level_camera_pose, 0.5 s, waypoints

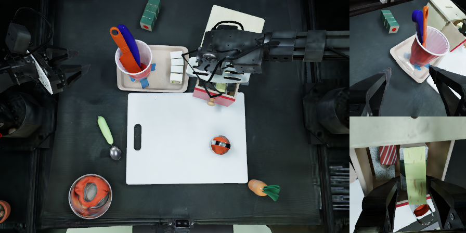R 129 629 170, 27 96 -8, 92 -29 -26, 36. L -244 578 227, 76 44 48, 64 -35 -68, 60. Camera 713, 0 99 14, 100 0 0
R532657293527596492592471474036 L439645307576544548564465432060

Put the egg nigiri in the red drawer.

R534666293529595491592470474020
